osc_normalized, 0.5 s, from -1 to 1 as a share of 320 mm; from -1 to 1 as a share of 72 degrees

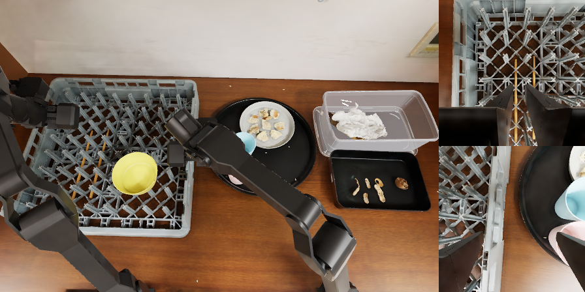R 355 82 149, 40 10 -91, 4 -99 -9, 85. L 434 477 200, 38 0 -92, -3 -100 -1, 13. Camera 56 40 805, 44 0 -90, 0 -100 -1

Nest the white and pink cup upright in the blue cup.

[-0.025, -0.264, -0.031, -0.071, 0.046, -0.123, -1.00, 0.000, 0.000, 0.000, 0.000, 0.000, 0.000, 0.69]
